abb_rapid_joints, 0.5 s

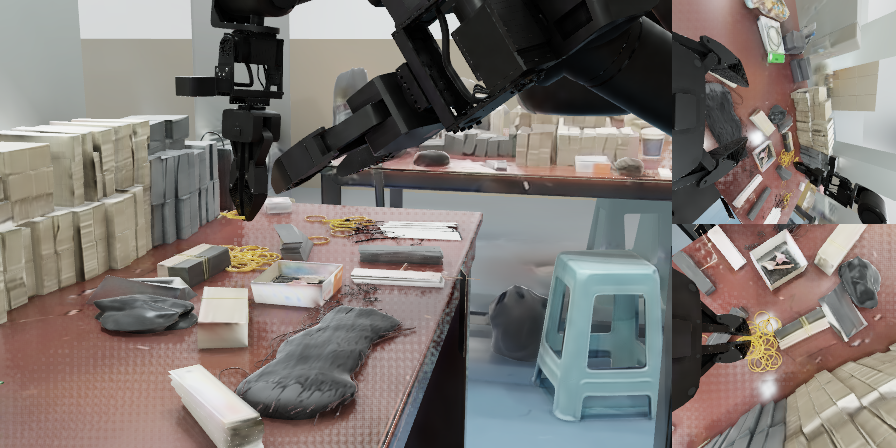R joints -88 -4 101 -59 -86 70 4, 490 -9 74, 5 7 -100, 84 -54 0, 7. L joints 32 7 59 -140 1 44 -78, 270 429 208, 75 -36 -56, -41 -91 3, 92. Camera 46 1201 354, 23 -95 -23, -97 -24 0
T_ROB_R: MoveAbsJ [-87.7,-4.2,101.4,-59.4,-86.2,69.9,4.2], vmax, fine, tool0;
T_ROB_R: g_MoveTo 6.9;
T_ROB_L: MoveAbsJ [32.2,7.2,59.4,-139.7,1.5,44.1,-78.0], vmax, fine, tool0;
T_ROB_L: g_MoveTo 92.4;

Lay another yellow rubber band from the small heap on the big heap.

T_ROB_R: MoveAbsJ [-82.4,-1.3,103.5,-53.7,-80.4,65.5,7.7], vmax, fine, tool0;
T_ROB_R: g_MoveTo 19.9;
